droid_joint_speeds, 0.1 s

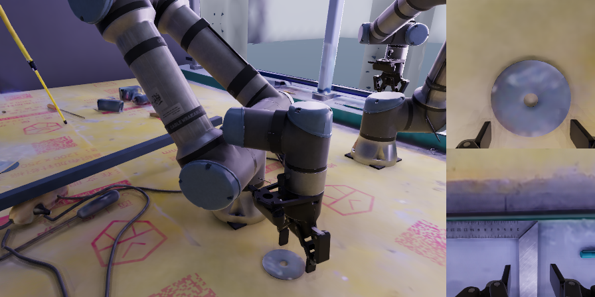R joints -128 -67 -135 -68 90 -132, 155 -579 139, 0 0 -100, 100 6 0, 47. L joints 122 -57 -162 -51 90 129, -220 311 8, 0 0 -100, 99 -14 0, 87. Camera -581 729 477, 77 -51 -39, -55 -84 0

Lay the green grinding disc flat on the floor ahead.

[0.00, -0.01, -0.01, 0.01, 0.00, 0.00, 0.46, -0.14, -0.01, 0.00, 0.01, 0.00, -0.14, 0.00]
